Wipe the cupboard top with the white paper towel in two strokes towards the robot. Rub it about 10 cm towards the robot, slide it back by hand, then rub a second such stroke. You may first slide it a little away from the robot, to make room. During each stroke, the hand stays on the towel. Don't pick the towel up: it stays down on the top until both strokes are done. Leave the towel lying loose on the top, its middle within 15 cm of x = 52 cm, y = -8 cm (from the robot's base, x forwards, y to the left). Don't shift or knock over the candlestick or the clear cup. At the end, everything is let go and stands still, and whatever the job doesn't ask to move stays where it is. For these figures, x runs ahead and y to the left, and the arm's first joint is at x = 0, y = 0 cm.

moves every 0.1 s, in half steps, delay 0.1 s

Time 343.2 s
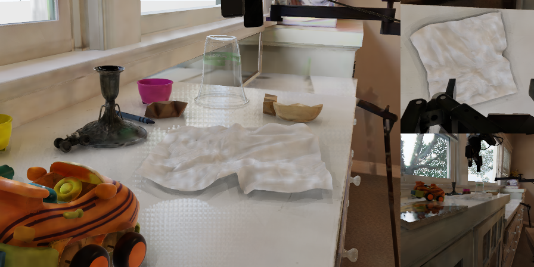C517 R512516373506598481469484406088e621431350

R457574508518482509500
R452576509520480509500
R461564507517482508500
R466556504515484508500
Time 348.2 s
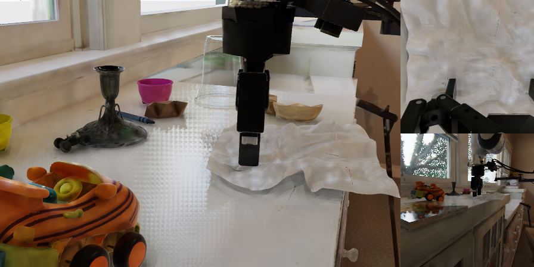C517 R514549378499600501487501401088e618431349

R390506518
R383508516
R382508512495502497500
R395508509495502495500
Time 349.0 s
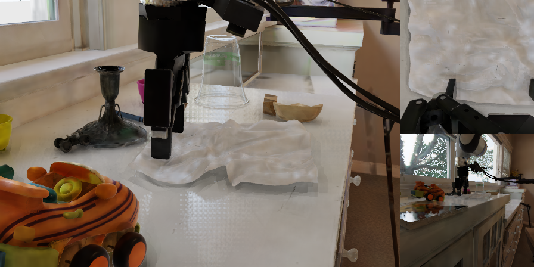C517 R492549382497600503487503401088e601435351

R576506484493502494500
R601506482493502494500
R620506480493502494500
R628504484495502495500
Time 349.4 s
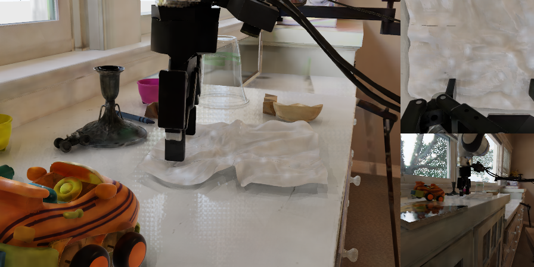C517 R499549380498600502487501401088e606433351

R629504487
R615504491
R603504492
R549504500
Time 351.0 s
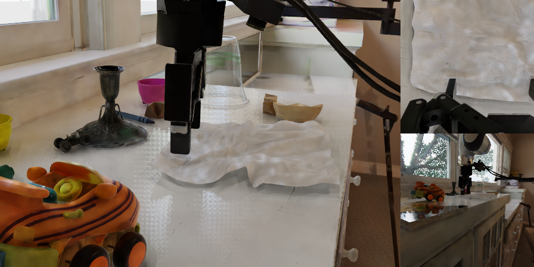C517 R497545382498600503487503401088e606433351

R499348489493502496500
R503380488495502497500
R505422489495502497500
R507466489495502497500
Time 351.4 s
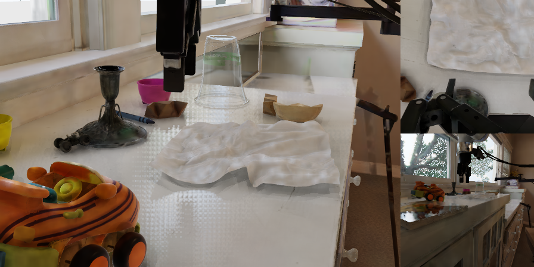C517 R496527382497600502487502401088e610432350

R506492491495502495500
R504498491495502495500
R504498491495502495500
R502496492495502495500
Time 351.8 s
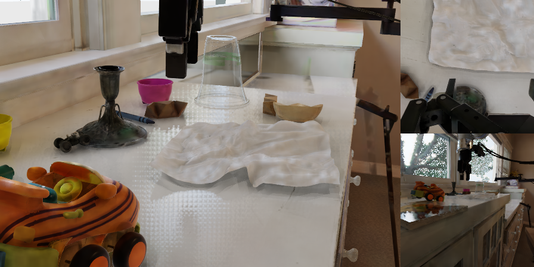C517 R497527382499600502487502401088e611432350

R498494493
R493494496
R492498498
R494500501
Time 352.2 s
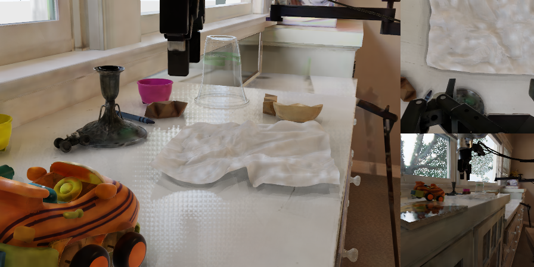C517 R497526381500600500486500401088e610432350

hold
hold
hold
hold
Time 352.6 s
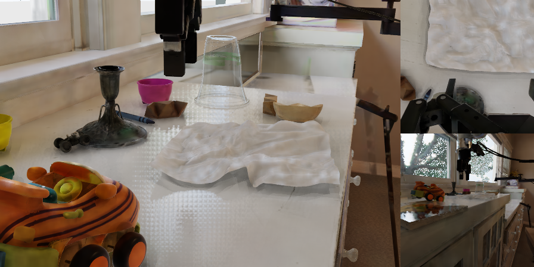C517 R496526381500600500486500401088e609432350

hold
hold
hold
hold
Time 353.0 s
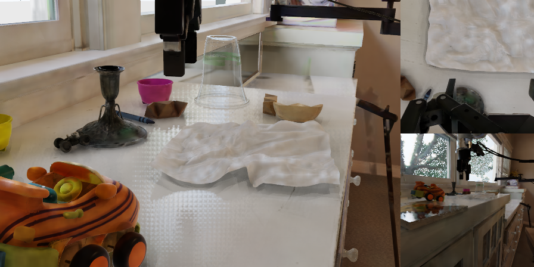C517 R496526381500600500486500401088e609432350

hold
hold
hold
hold
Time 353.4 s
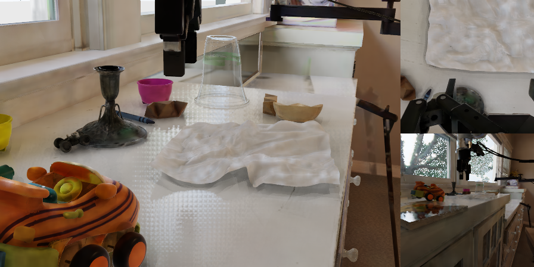C517 R496526381500600500486500401088e609432350

hold
hold
hold
hold
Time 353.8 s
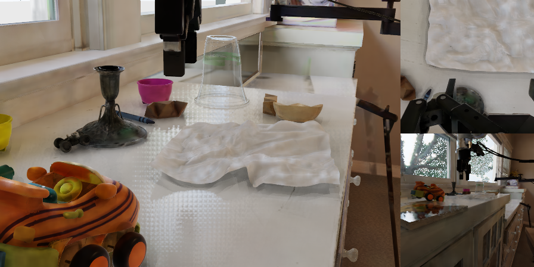C517 R496526381500600500486500401088e609432350

done
